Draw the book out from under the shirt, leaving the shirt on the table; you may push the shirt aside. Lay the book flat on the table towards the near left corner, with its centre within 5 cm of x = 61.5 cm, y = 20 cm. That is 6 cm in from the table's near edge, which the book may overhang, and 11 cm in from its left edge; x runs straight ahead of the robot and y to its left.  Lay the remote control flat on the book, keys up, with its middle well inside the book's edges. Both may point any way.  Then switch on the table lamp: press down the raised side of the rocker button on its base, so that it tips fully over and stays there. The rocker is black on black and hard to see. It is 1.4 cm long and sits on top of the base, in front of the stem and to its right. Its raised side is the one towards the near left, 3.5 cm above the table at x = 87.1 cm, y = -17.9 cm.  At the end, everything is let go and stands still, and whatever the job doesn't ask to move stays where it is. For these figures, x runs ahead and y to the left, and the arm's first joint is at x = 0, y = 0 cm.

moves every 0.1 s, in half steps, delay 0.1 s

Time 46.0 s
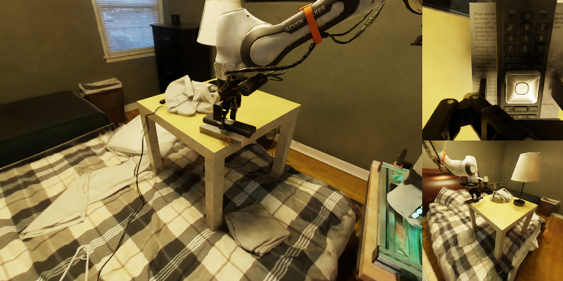C534 R517591413500600499444500417076e628488387

hold
hold
hold
hold
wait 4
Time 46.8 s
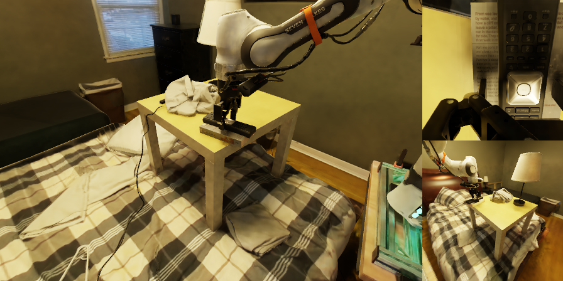C534 R517591414500600500444500417076e628488387

R504474504
R508448510
R519416531502502504500
R530392550504504506500
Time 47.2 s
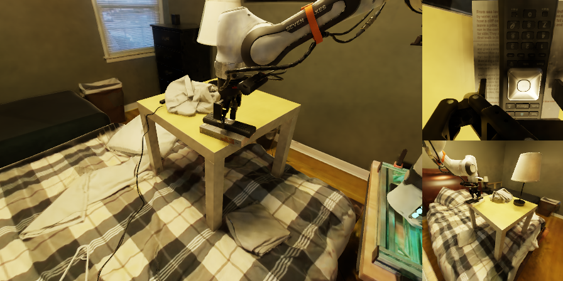C534 R516588415499600501443500418076e629487386

R541404568507508512500
R548426576511512517500
R549456568511512519500
R547482572513512521460
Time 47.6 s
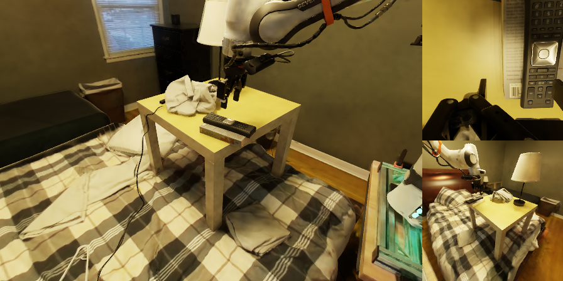C534 R519574425492599507439501421076e636483384

R544494576517510521460
R544498584519512521460
R535500558513508515460
R531500560513510515460
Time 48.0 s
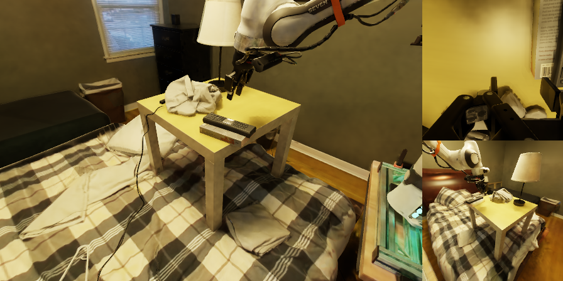C534 R524572438482597516435501424048e642480383

R525500565515508517460
R524502581519510519467
R523504563513508515477
R523506567513508513487
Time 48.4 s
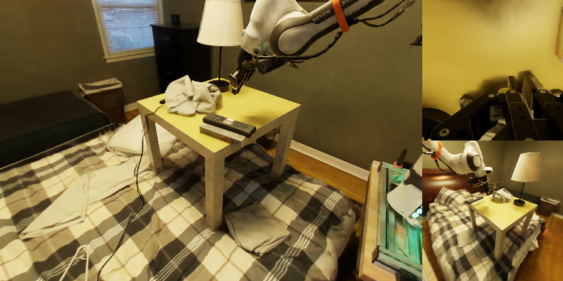C534 R526572449475594525432501426009e645479383

R521504571515510515500
R520502585519510517500
R517506565513508515500
R517508569513508515500
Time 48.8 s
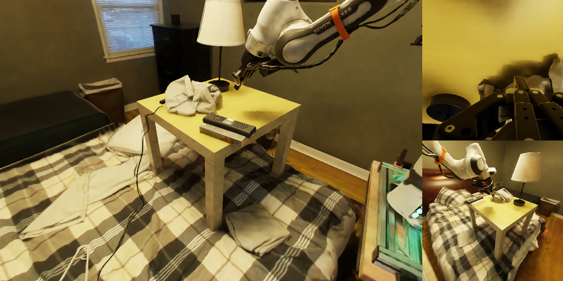C534 R528572460469589534430502429000e646479385

R512510575513508517500
R510510589517510519500
R509514571511508515500
R506516574511508515500
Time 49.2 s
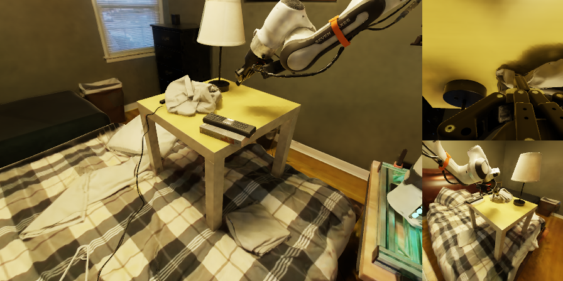C534 R530572471463583542427503432000e646480387

R504516580513508515500
R505514592517510519500
R502512576513508515500
R494514580513508515500
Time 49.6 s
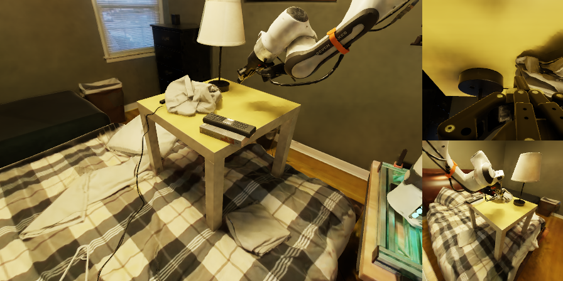C534 R533573482459576550425502434000e644481390

R484512585515508517500
R479510595517508519500
R473516605519510519500
R465520610519510519500
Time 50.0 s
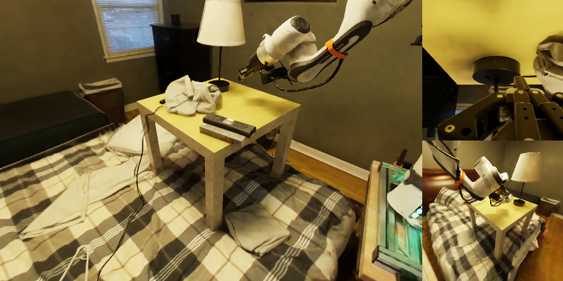C534 R535573493455568557422501437000e640485394

R460518590515508515500
R446522587517504511500
R438524589517504511500
R442522573516502507500
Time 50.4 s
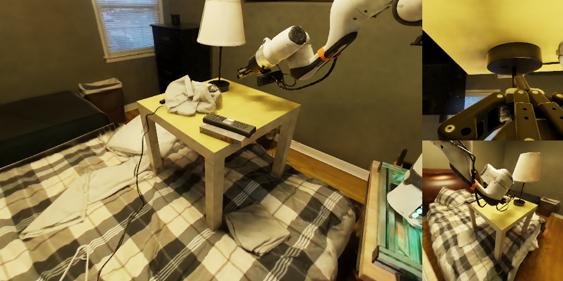C534 R534575506453561564419498441000e627492394

R432528577518502507500
R430532579518502507500
R440528571514502507500
R445532567514502507500
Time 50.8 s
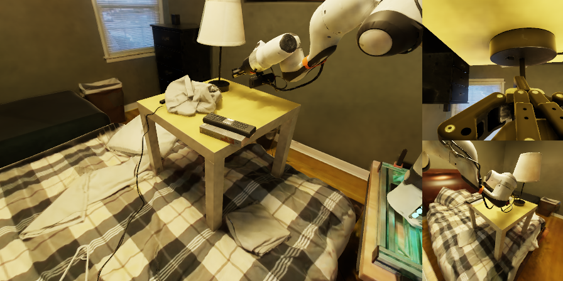C534 R528577515452554569418500443000e612504393

R451528562512502507500
R457524560510502508500
R464524550508500506500
R468524546506500506500
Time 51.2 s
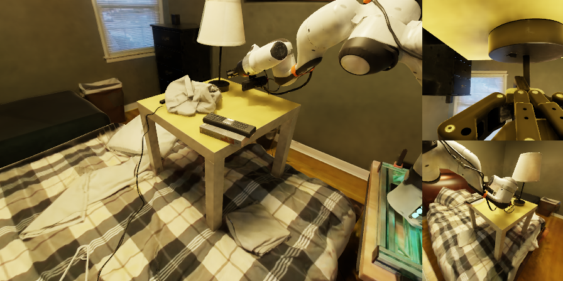C534 R522579521452550572417501445000e606513395

R474522543506500506500
R476520539504500506500
R478520537504500504500e491542530
R480520533
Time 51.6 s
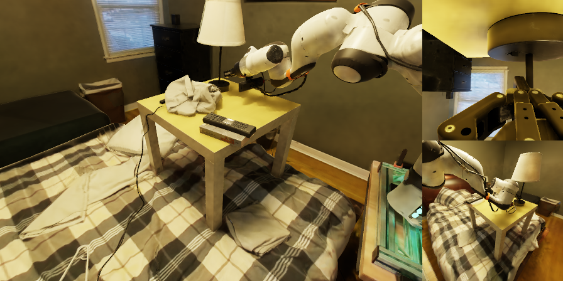C534 R519580525452547574417501445000e604518397

R482520533504502506500
R482522533502502506500
R485524529e495534526
R487522523
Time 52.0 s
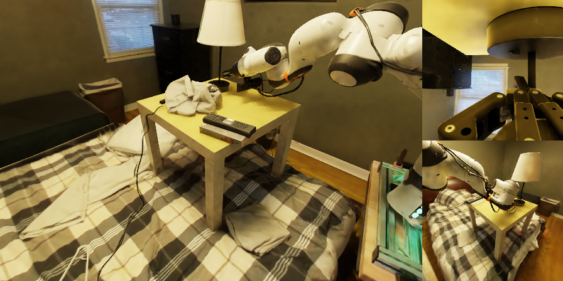C534 R518580527451545575416501445000e603521398

R491520522
R493518520
R493518518
R493518518
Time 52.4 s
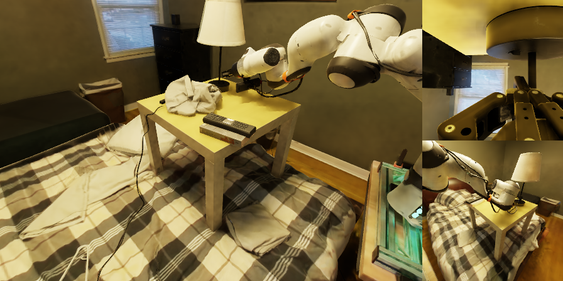C534 R517581528451545575416500445000e603523399

R495518516
R495514512
R498506506
hold
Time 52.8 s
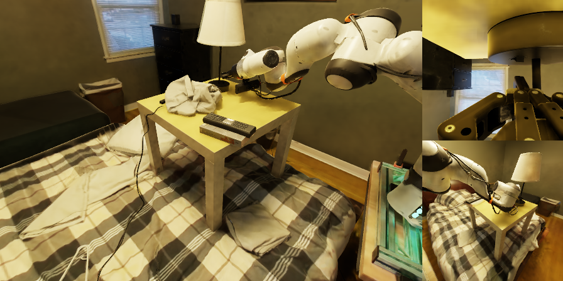C534 R517583530451545575416499445000e603524401

R498496498
R500496498
R502498498
R504500498
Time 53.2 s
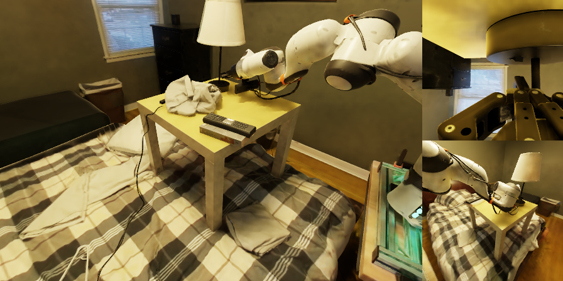C534 R516583531450544575417500445000e603525402

R504500496
R504500496
R502500496
R502500496
R502500496
R504500496
R504500498
R506500498
R506500498
R504498498
R504496498
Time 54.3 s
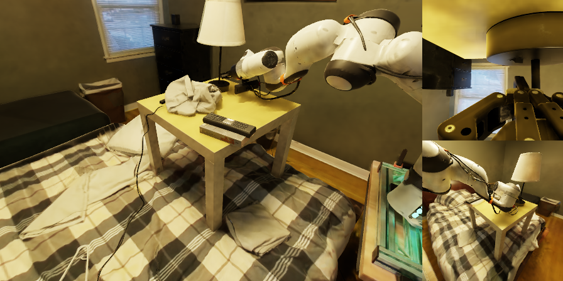C534 R516583530451544575416500445000e603525402

R502496498
R502496500
hold
hold
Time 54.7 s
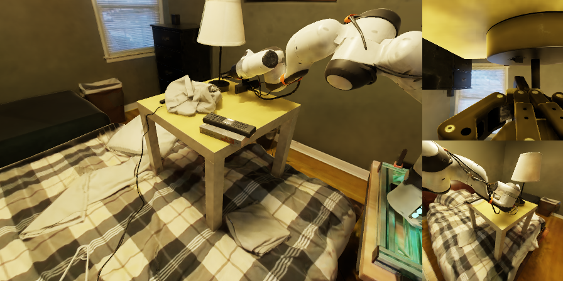C534 R516583530451545575416499445000e603524401

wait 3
R500510500
R500520502
R498520502
R498524500
R496526500
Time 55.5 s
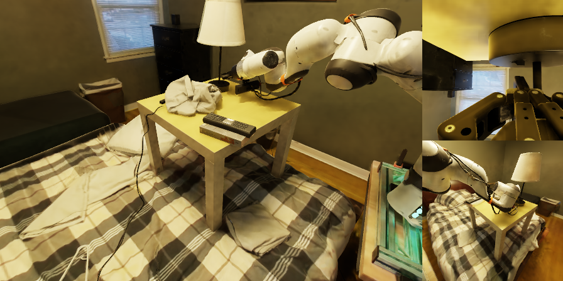C534 R517584530451545575416499446000e602525401

R494522500
R494522494
R494520492
R495518488
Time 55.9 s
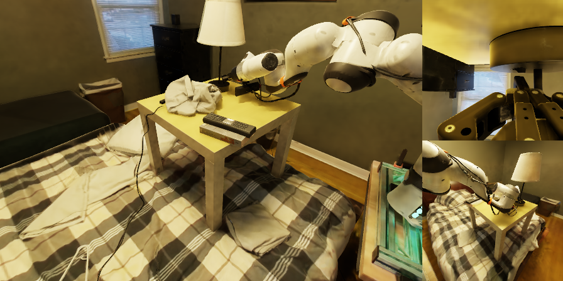C534 R518586530452545575415500447000e601526400

R495518488
R494514490
R494512494
R494510498
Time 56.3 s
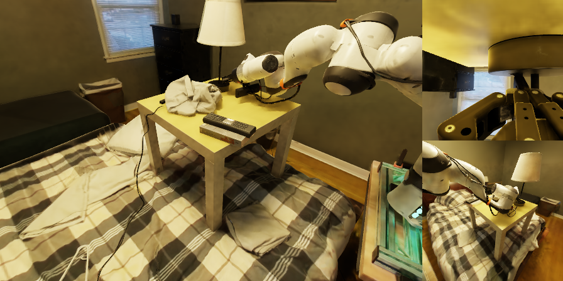C534 R518587528453545576415500447000e600527398

R492508500
R492508500
R490508500
R492508500
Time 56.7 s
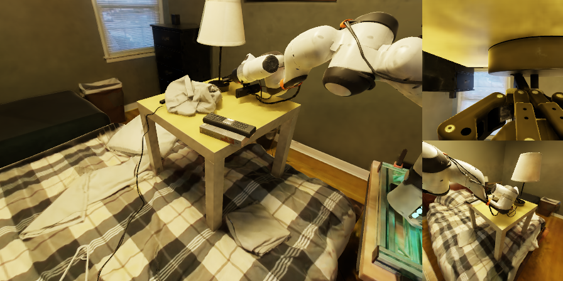C534 R518588528452545575416500446000e600527398

R492506502
R492504502
R492504502
R494504502
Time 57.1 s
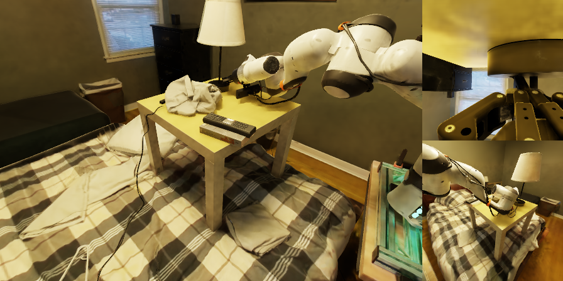C534 R518588528451545575416500445000e599528398

R496504502
R496504502
R498504502
R498504502
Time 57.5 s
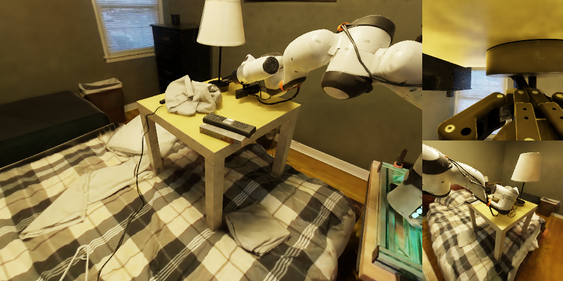C534 R517588528451544575416500445000e599529398

hold
R502504502
R504504502
R504502502
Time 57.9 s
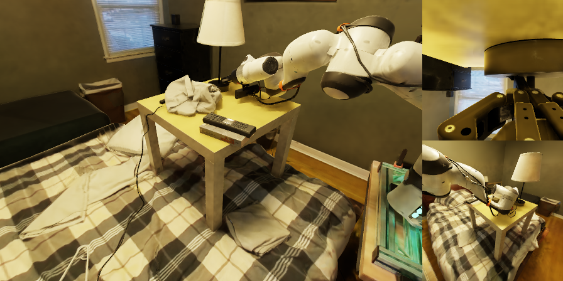C534 R517588528451544575416500445000e599529398

R504502502
R504502502
R504490502
R502478502
R500470508
R497464514
R497460518
R497458518
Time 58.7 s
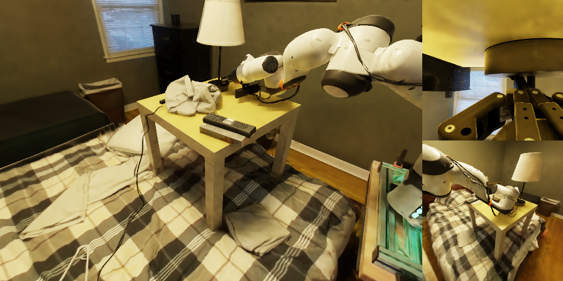C534 R517588529450545574417500444000e600529400

R497460512
R498464506
R496470498
R496474494
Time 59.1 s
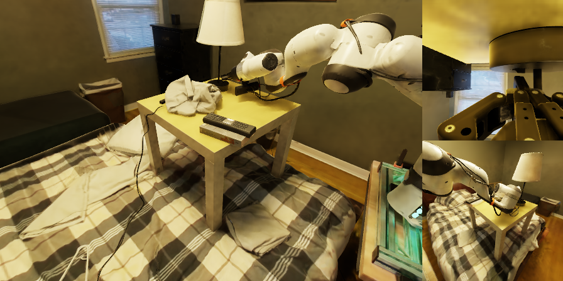C534 R517586532450544574417499445000e602527403

R496476492
R496474492
R498476492
R500482494
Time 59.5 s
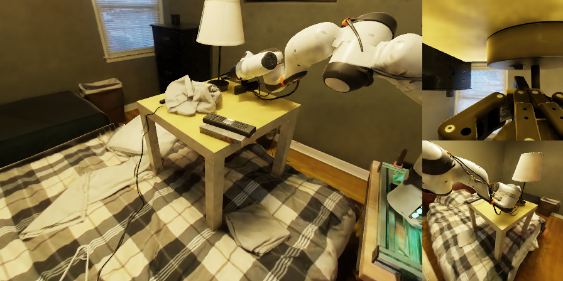C534 R516584532450544575416499445000e603526403

R504492496
R506504496
R508510496
R508510498
